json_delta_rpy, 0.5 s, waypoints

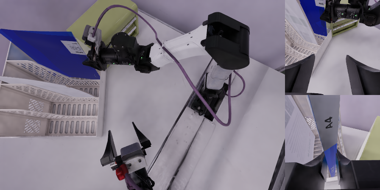R 486 -95 202, 89 45 -10, 44 -89 -7, 16. L 213 41 275, 80 -60 -5, -60 -80 -3, 69. Camera 150 21 736, 14 -21 -97, -85 -53 -1

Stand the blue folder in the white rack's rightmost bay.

{"right": {"position": {"x": -4.9, "y": -3.7, "z": -22.7}, "rotation": {"roll": -1.7, "pitch": 0.6, "yaw": 0.0}, "grip": 0.00}, "left": {"position": {"x": 0.0, "y": 0.2, "z": 0.2}, "rotation": {"roll": 0.0, "pitch": -0.1, "yaw": 0.0}, "grip": 0.80}}
